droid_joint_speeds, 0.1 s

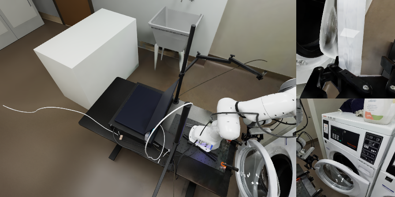R joints 14 41 26 -141 -92 125 10, 326 168 -428, 38 -49 -78, -89 -44 -16, 88. Camera -210 -615 815, -26 54 -80, 90 43 0

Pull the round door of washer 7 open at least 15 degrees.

[-0.04, 0.00, 0.02, -0.02, -0.05, 0.02, 0.05, 0.00]
